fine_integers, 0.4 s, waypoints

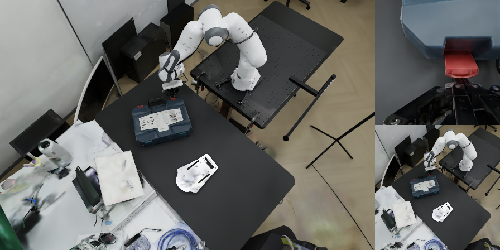R 393 -310 50, 18 32 -93, 86 -51 -1, 0. Camera 1028 431 1520, -33 -31 -89, -68 73 0
39279,-31046,4995,-25287,-14402,-4738,0

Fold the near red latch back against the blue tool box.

40479,-28909,7101,-25326,-14254,-4898,0
